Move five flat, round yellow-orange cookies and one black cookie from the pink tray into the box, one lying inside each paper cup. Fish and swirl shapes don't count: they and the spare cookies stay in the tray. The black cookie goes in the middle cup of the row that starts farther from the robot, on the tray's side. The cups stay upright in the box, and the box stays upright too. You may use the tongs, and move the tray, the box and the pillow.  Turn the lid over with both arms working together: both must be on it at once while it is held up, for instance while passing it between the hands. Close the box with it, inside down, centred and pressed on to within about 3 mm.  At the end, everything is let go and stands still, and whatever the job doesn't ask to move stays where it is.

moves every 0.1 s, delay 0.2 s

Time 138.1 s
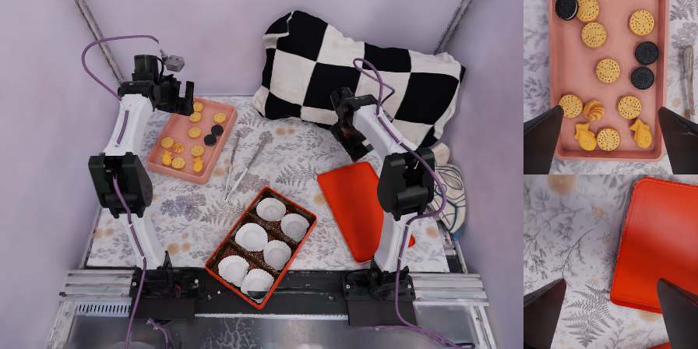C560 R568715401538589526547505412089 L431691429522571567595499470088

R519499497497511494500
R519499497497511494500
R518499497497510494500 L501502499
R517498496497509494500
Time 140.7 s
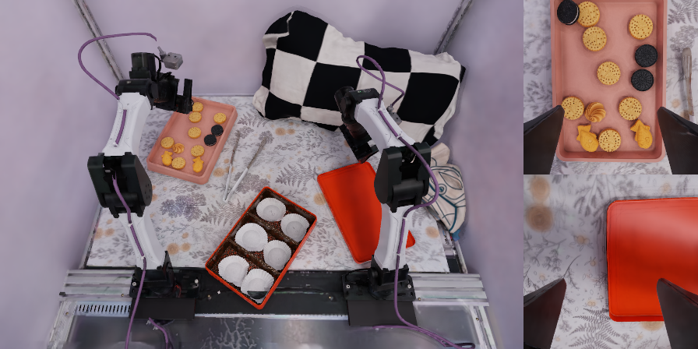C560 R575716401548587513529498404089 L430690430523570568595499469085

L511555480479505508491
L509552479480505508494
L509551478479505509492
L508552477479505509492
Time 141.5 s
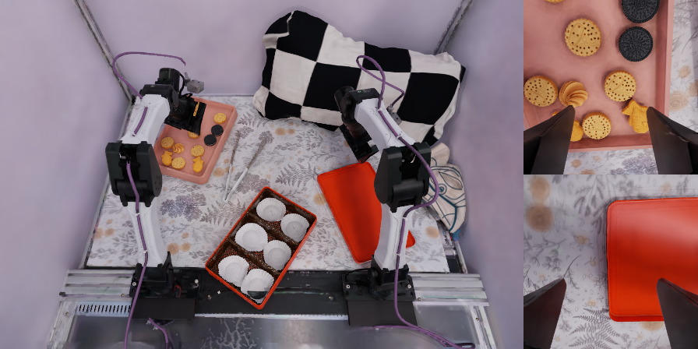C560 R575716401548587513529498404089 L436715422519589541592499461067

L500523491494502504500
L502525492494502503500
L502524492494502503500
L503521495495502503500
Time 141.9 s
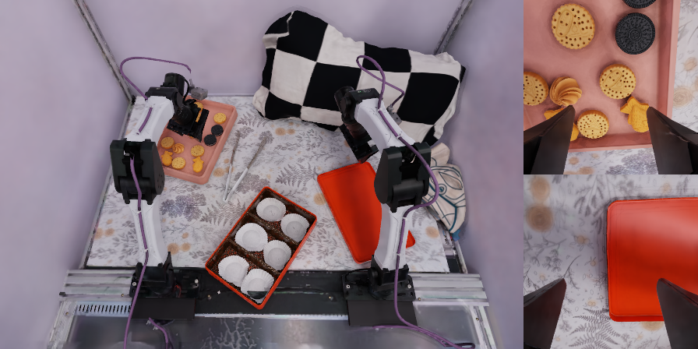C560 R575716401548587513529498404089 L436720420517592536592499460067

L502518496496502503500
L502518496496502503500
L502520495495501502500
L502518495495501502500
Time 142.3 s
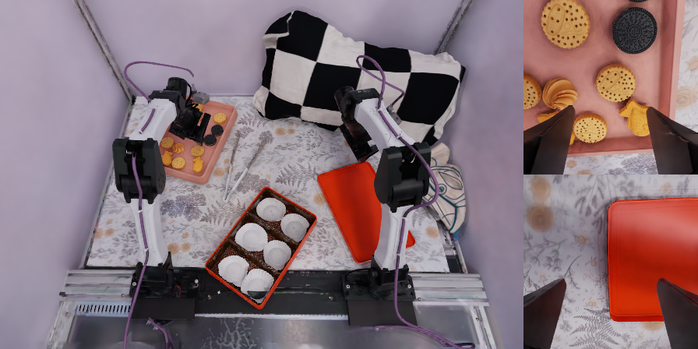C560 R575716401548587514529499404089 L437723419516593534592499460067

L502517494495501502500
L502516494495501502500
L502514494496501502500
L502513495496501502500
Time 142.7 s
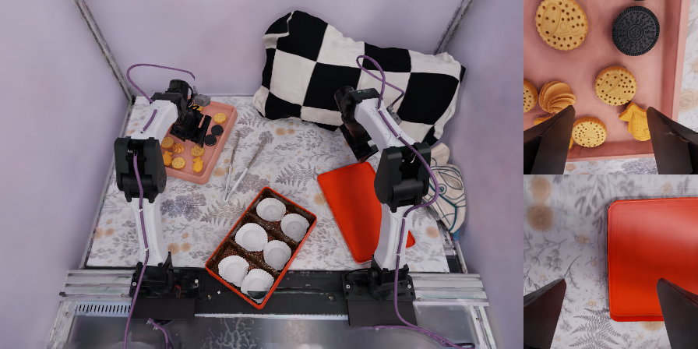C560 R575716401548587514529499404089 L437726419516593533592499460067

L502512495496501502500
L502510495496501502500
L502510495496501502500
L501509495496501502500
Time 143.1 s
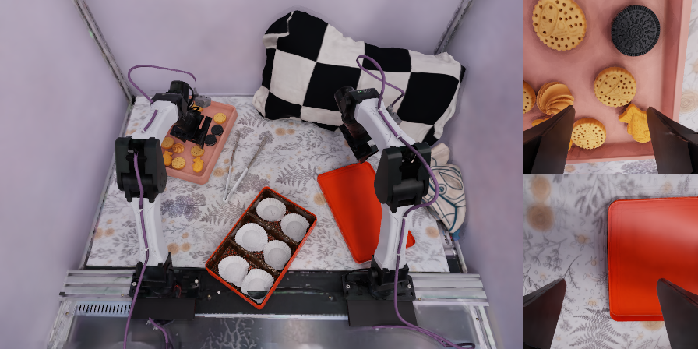C560 R575716401548587513529499404089 L437727418515593533591499460067

L501508496497501501500
L500505496
L499501497
L499500497
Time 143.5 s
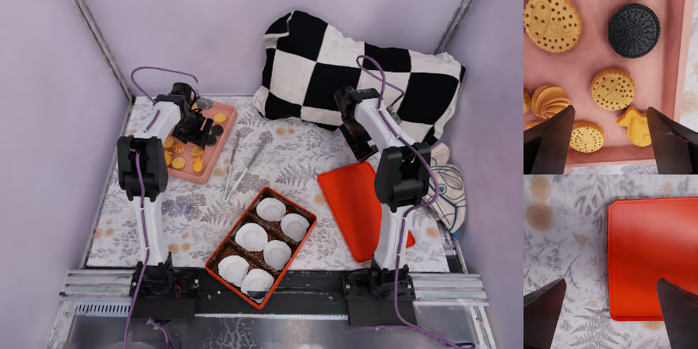C560 R575716401548587513529499404089 L437729418515594531591499459067

L500499497
L500499497
L500499498
hold
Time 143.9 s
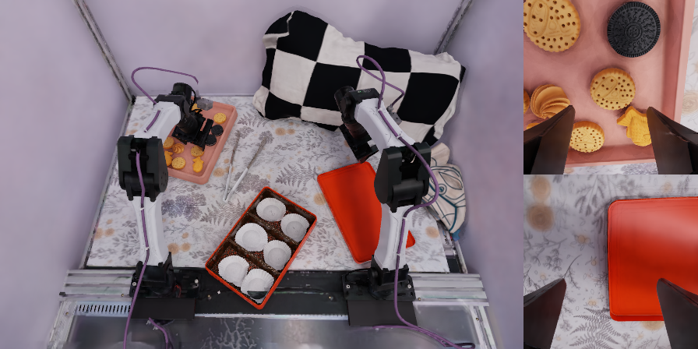C560 R575716401548587513529499404089 L437729418514594530591499459067

hold
hold
L500508500
L501516500
L501520501
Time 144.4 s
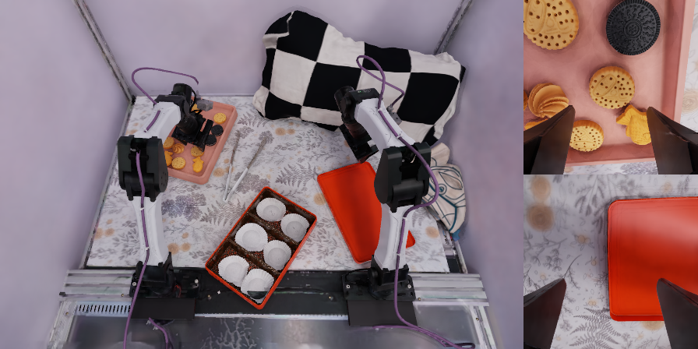C560 R575716401548587513529499404089 L437730417514595529591499459067

L502517506
L502512510504500500500
L502510510504500500500
L502510509
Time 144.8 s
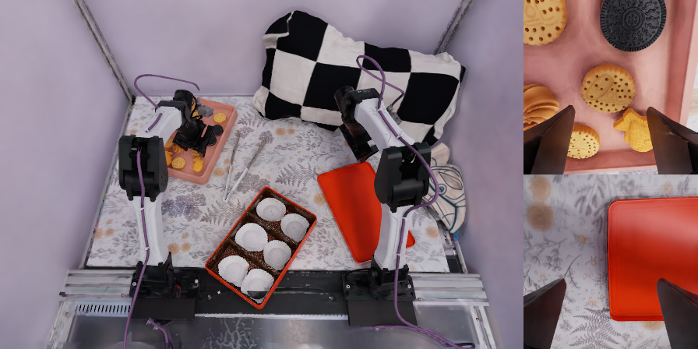C560 R575716401548587513529499404089 L437735415514595527591498459067

L501510507
L501508507
L501506506
L501505506
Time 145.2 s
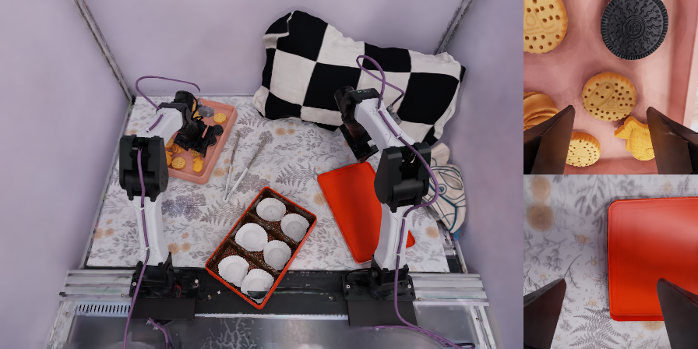C560 R575716401548587513529499404089 L437736416514595529591499458067

L501505505
L501505505
L501504504
L501503503500500500469
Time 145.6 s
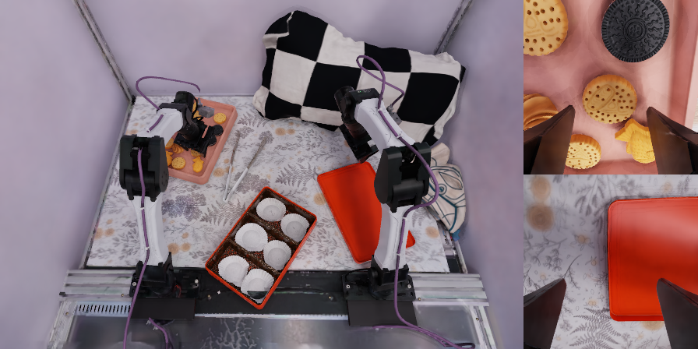C560 R575716401548587513529499404089 L437737416514595529591499458067

L501501502500500500469
L500500501500500500478
L500498501500500500488
L500498501500500500488
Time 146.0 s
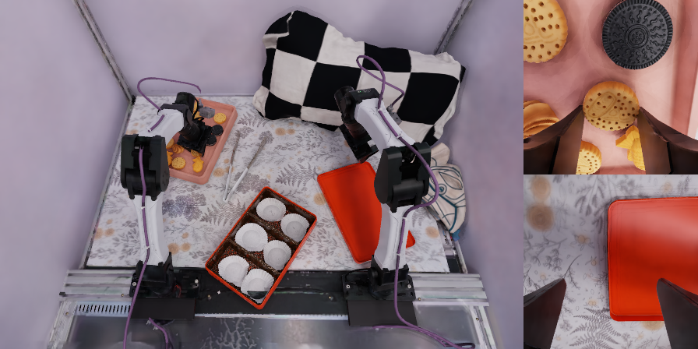C560 R575716401548587513529499404089 L438738417514595529591499458048

L500498501500500500488
L500491501
L500484501
L500471501
L500458502
L501443497
L502431491
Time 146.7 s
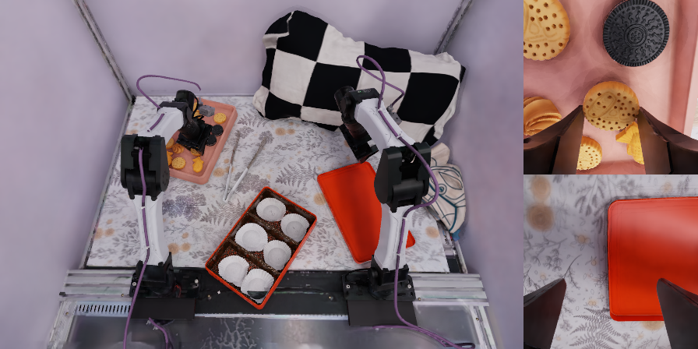C560 R575716401548587513529499404089 L438735417514595529591499458048

L507443473
L511455458
L514468448
L514478446
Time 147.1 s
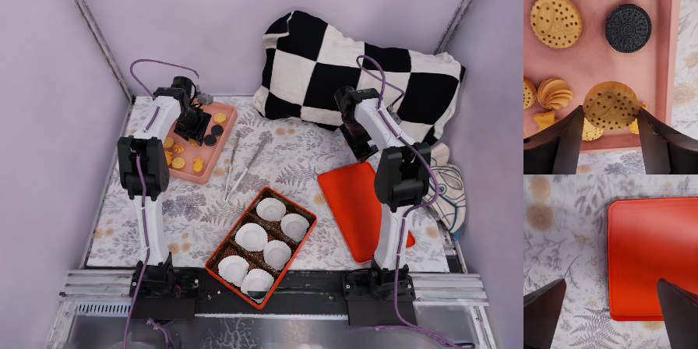C560 R575716401548587513529499404089 L439723417514595529591500458048

L513485451
L513490455503498499490
L513491458504498499490
L514490459505498499490
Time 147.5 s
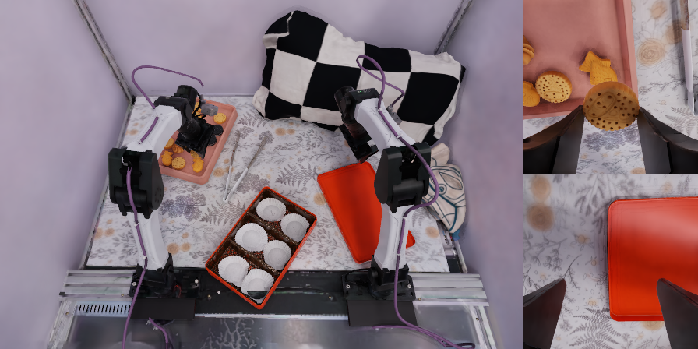C560 R575716401548587513529499404089 L444718400514596525590498456048

L514489460505497499490
L514490460505497499490
L514492459504497499490
L513494458504497499490
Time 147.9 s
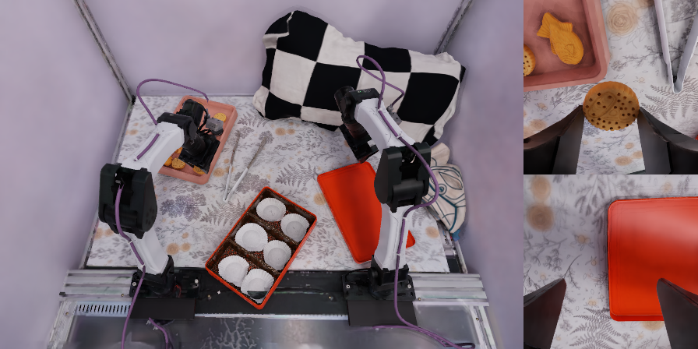C560 R575716401548587513529499404089 L449718386514596525589499455048

L513495458504497499490
L513495457503496499490
L513496458503496499490
L512497457503496499490
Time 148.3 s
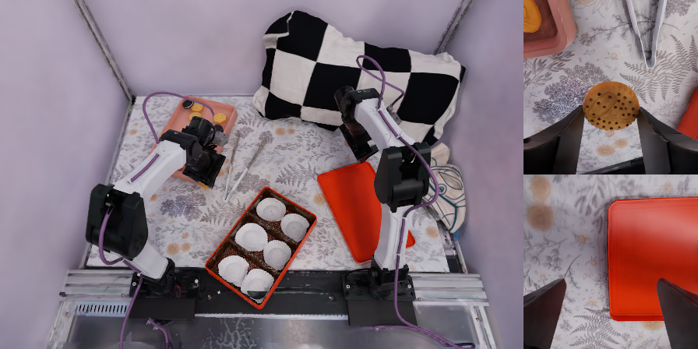C560 R575716401548587513529499404089 L454717370515595526589499454048

L511499456502496499490
L510499456502495499490
L510499456501495499490
L509500454500494500490
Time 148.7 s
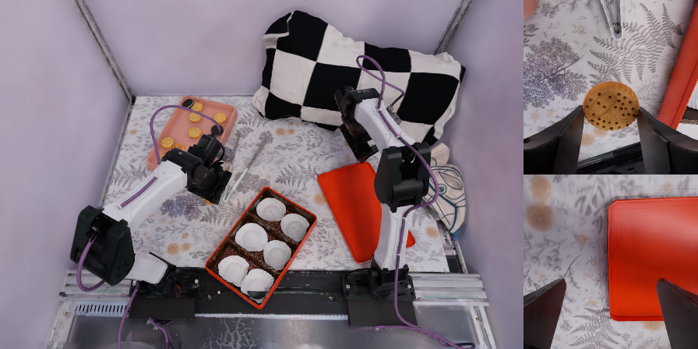C560 R575716401548587513529499404089 L459717358516595528588499453048

L508502453500494501490
L507503452499494501490
L505503452499493501490
L504503453499493501490
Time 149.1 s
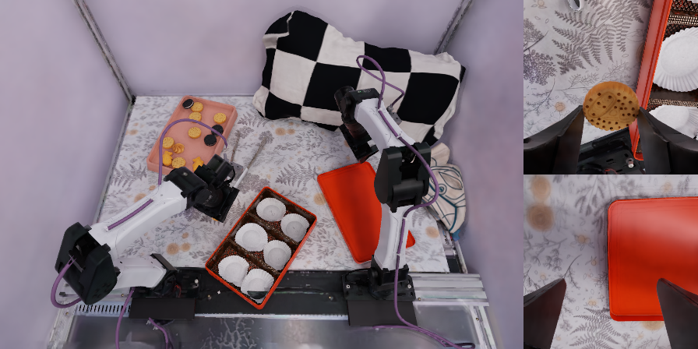C560 R575716401548587513529499404089 L466717343518594529587499451048

L504503454500492502490
L503504455500492502490
L501505459500491502490
L496504472500491502490
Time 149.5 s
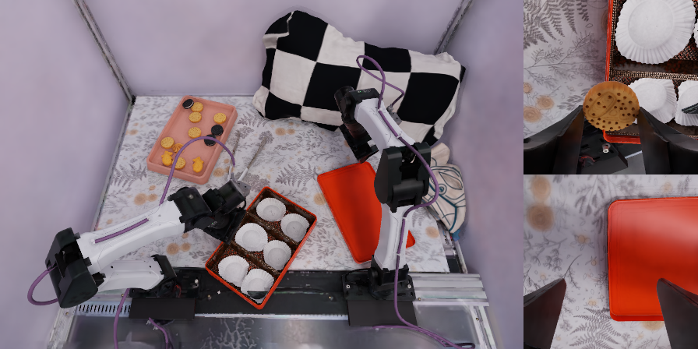C560 R575716401548587513529499404089 L471716329519594528586498449048

L495504478501490502490
L495503482501491502490
L496503482502493502490
L495503485501494502490
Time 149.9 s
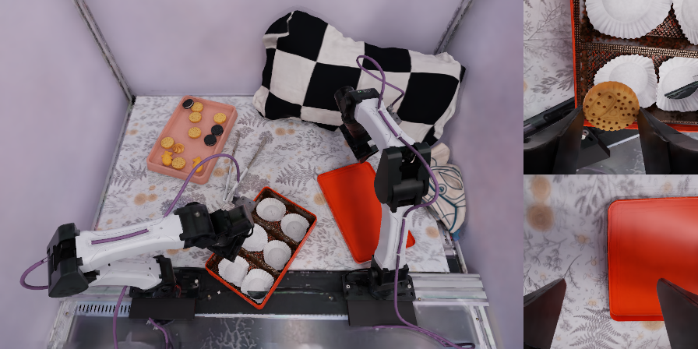C560 R575716401548587513529499404089 L474717319518595527587498451048

L493503492502494503490
L493503495502494503490
L494502495502495503490
L494502495502496502490
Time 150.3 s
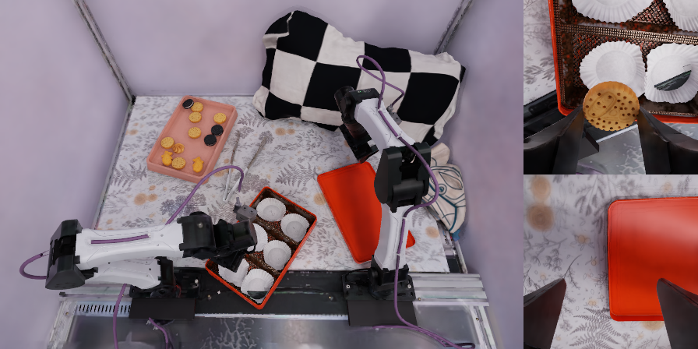C560 R575716401548587513529499404089 L475717313518594528588497453048

L495501495502496502490
L495500498502496502490
L495500499502496502490
L495500499502497502490
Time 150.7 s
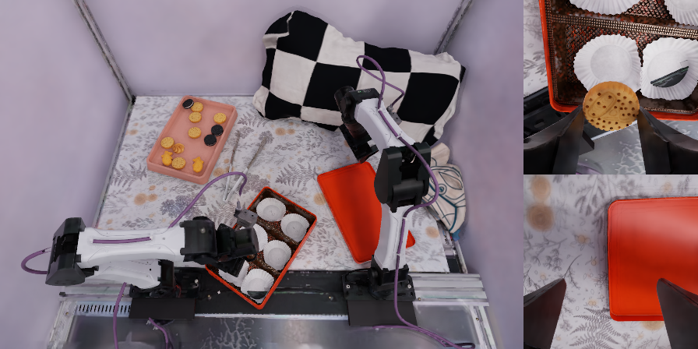C560 R575716401548587513529499404089 L476718310517595527588497453048

L495499500502497502490
L495499502503497501490
L494498504503497501490
L495498504503497501490
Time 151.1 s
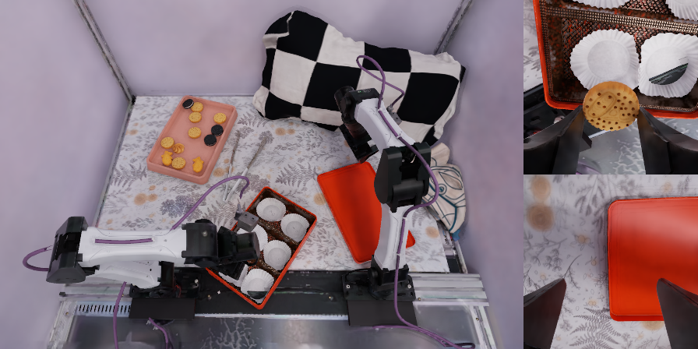C560 R575716401548587513529499404089 L476718309516595527589498454048

L494498504502498501490
L494498504502498501490
L495498504
L496498503
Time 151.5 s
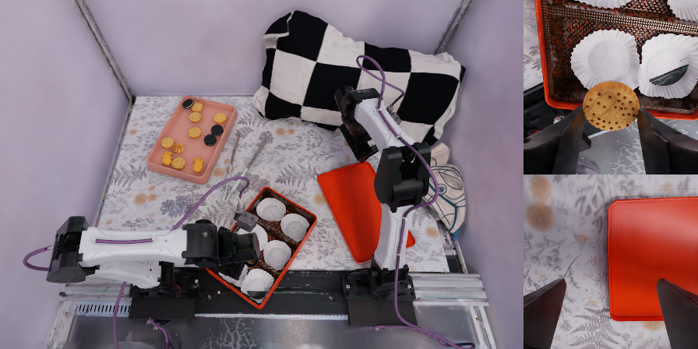C560 R575716401548587513529499404089 L476718309516595528589498455048

L498498502
L499499501
hold
hold
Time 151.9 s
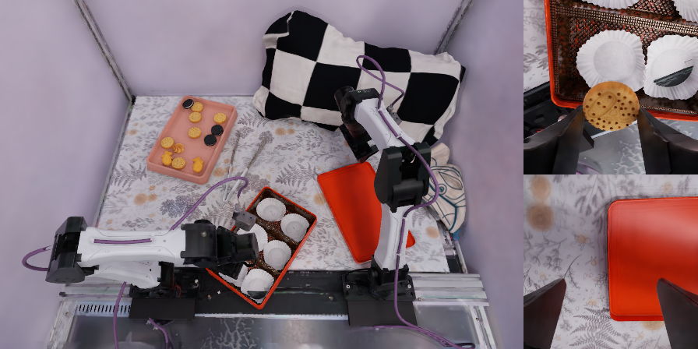C560 R575716401548587513529499404089 L474718310515594530590500456048

hold
L504514501
L507529501
L507532501
L506538501
L508537501
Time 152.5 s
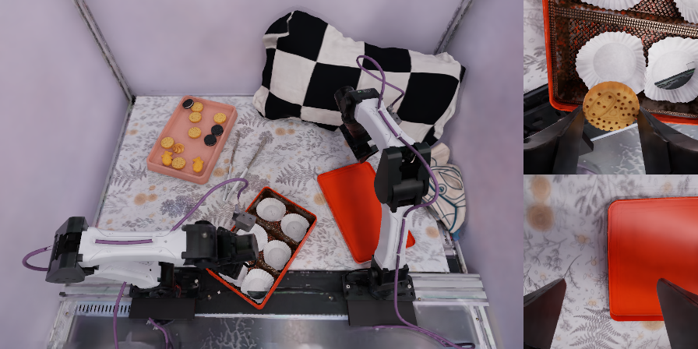C560 R575716401548587513529499404089 L474721310514595530590501456048

L507538501
L506537500
L508529500
L508524500
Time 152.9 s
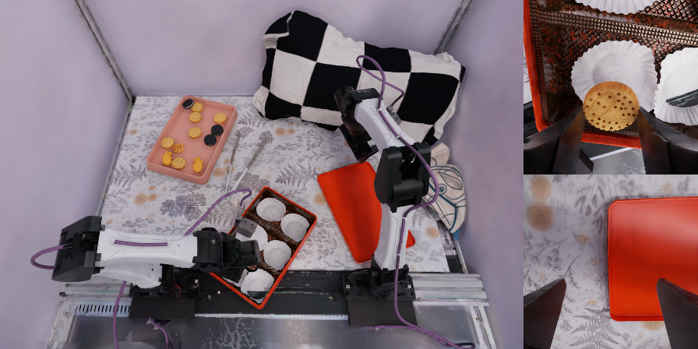C560 R575716401548587513529499404089 L474732310512595529590502456048

L507518500
L505515500
L503512500
L501511500
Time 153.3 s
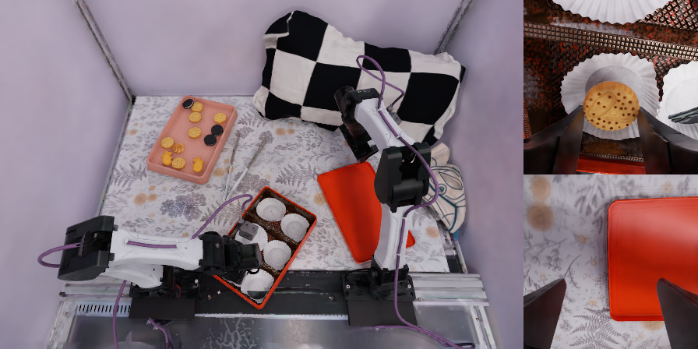C560 R575716401548587513529499404089 L475738310514595530590501456048

L499509499
L498508499
L498508499
L498508499
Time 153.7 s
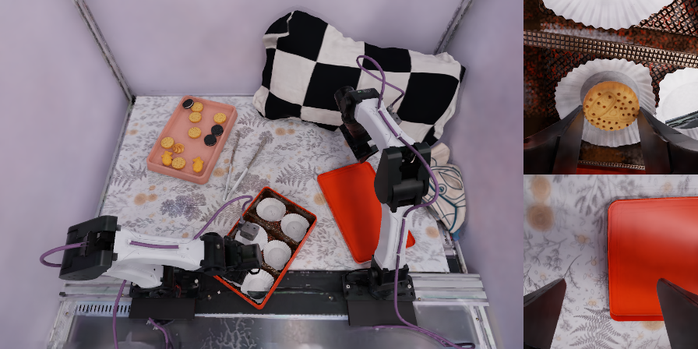C560 R575716401548587513529499404089 L476739310515594530590499456048

L497508499500500502514
L497506499500500502510
L499503499500500501508
hold
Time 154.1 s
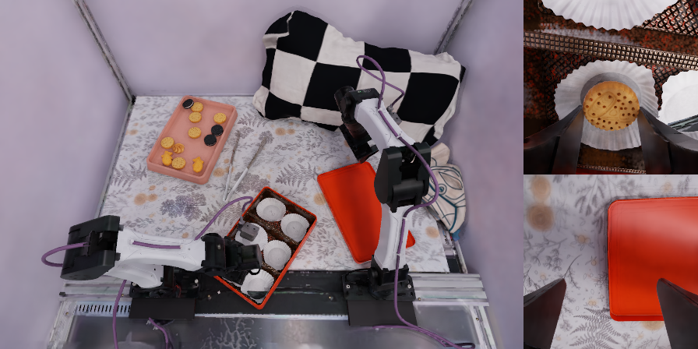C560 R575716401548587513529499404089 L476740310514594530590500456053

hold
hold
L499494500
L499487500
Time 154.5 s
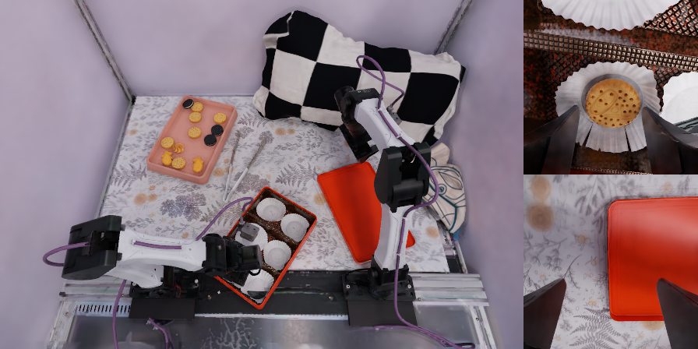C560 R575716401548587513529499404089 L476741310514594530590500456057

L499463500
L501438500
L501423510
L494422519
L478451531500500503500
L471474537499501506500
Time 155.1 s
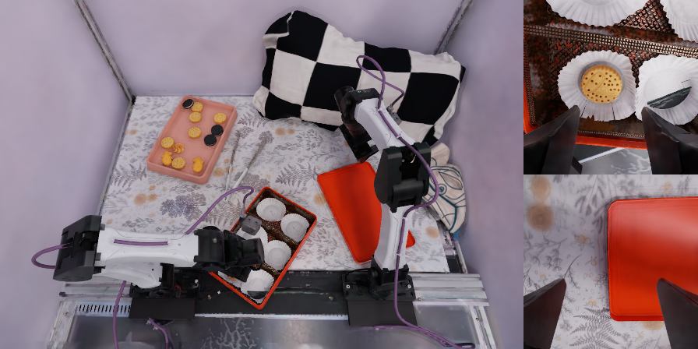C560 R575716401548587513529499404089 L479725311518593531590496457057

L472490538498504505500
L482493527498506503500
L487493528498507500500
L491493531499508498500
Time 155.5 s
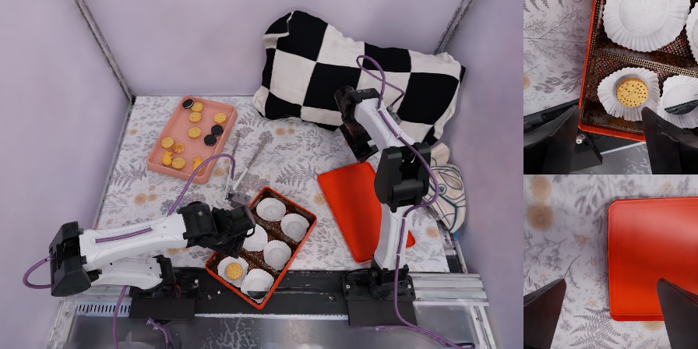C560 R575716401548587513529499404089 L471718324512594533593501463057

L490494539499506497500
L495494533500506496500
L498494534500508496500
L499493537501508495500
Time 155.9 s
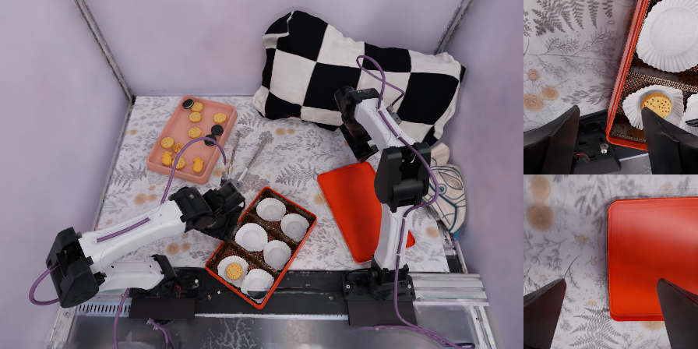C560 R575716401548587513529499404089 L465718334509594532593503464057

L496491545501506495500
L500488540503505494500
L502486542504507493500
L502486543504507493500
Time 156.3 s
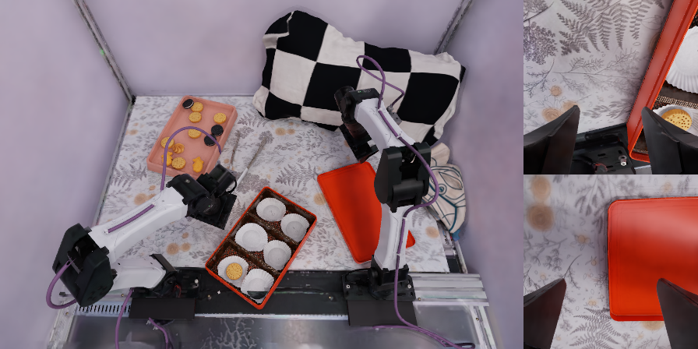C560 R575716401548587513529499404089 L460720346507595530593504464057

L498487550504506493500
L500487544504505494500
L500487544505506494500
L500486546505506494500
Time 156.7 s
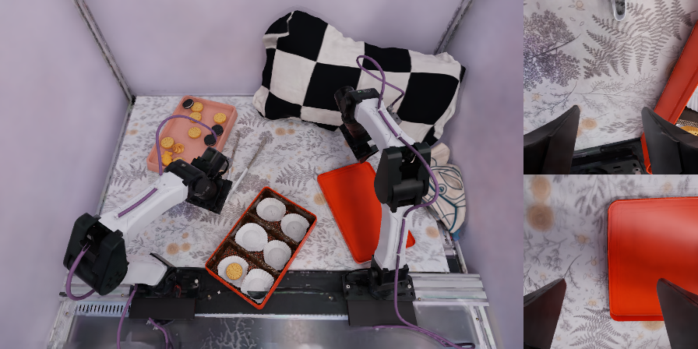C560 R575716401548587513529499404089 L457720356508595530593503463057

L496487552505505493500
L498487545505504494500
L497487545505505494500
L497486546505505494500
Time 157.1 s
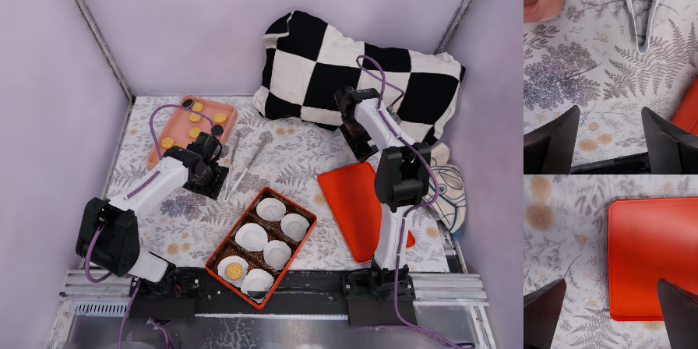C560 R575716401548587513529499404089 L453721368509595530593503463057

L494486553506504494500
L495487545506503494500
L496487544505504494500
L496486546505504494500
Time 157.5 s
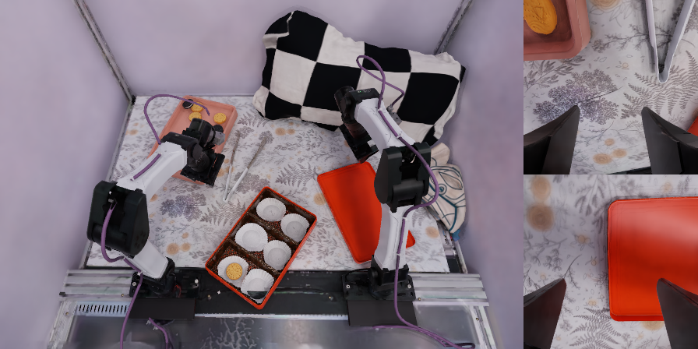C560 R575716401548587513529499404089 L450721378509595530593503463057

L493486554505504494500
L493488543504503495500
L492488541504504495504
L492487541504504495500
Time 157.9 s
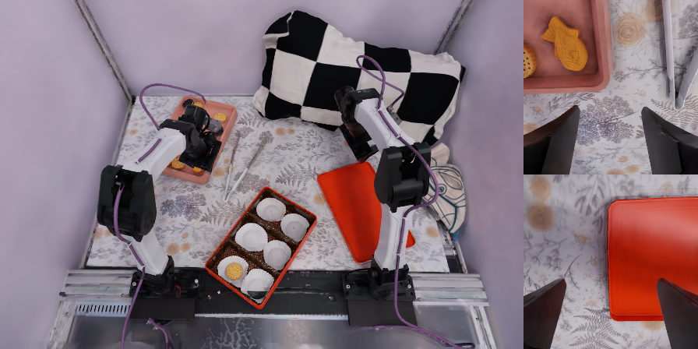C560 R575716401548587513529499404089 L448721390510594532593502464057

L490487548504504495500
L491488540503503495500
L490489538502503496500
L491489538502503496500
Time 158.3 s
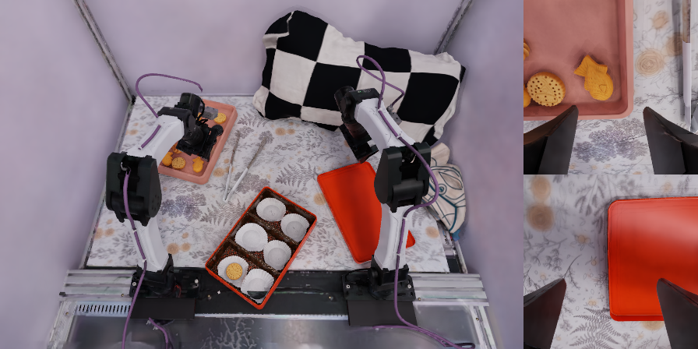C560 R575716401548587513529499404089 L444721403511593534593502464060

L489488545503503495500
L490489536503503495500
L488493534502503495500
L488495534502503496500
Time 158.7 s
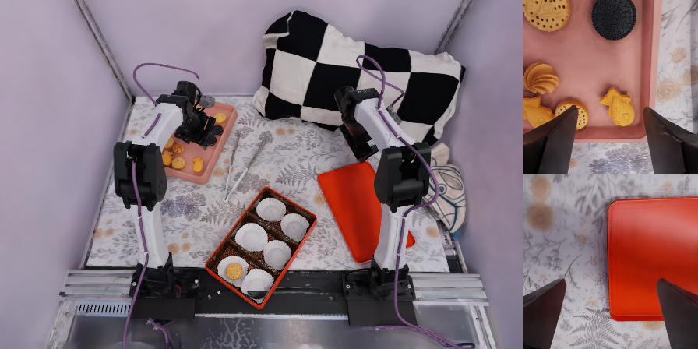C560 R575716401548587513529499404089 L441722415511593535593502464060

L489496541502503495500
L490497534502503496500
L491501526501503495500
L492501519501503496500
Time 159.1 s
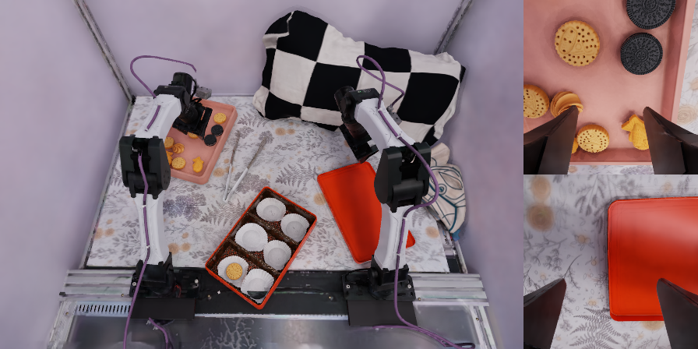C560 R575716401548587513529499404089 L437724426511592536593503464060

L494500519502503495500
L494499518503502496500
L495498515502502495500
L495495513503502496500
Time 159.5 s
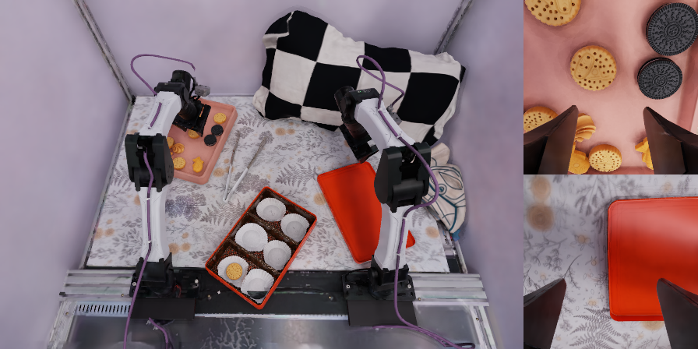C560 R575716401548587513529499404089 L435729433512593535593502464060

L496492514503502496500
L496492512503503496500
L496492513503503496500
L495494511503502496500
